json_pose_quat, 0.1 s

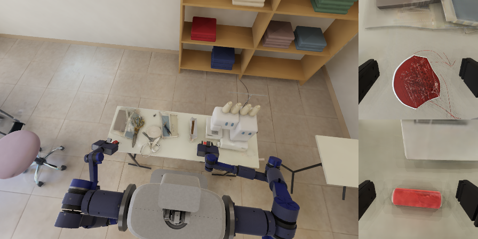R 473 -182 43, 78 -3 -62, -3 -100 1, 67. L 400 523 47, 64 -12 -76, -17 -99 1, 68. Camera 19 9 1312, 44 3 -90, 11 -99 2
{"right": {"position": [0.473, -0.182, 0.043], "rotation": [0.011, 0.900, -0.014, 0.436], "gripper": 0.067}, "left": {"position": [0.400, 0.523, 0.047], "rotation": [0.035, 0.935, -0.078, 0.345], "gripper": 0.068}}

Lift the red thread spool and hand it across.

{"right": {"position": [0.476, -0.180, 0.031], "rotation": [0.013, 0.899, -0.013, 0.437], "gripper": 0.068}, "left": {"gripper": 0.067}}
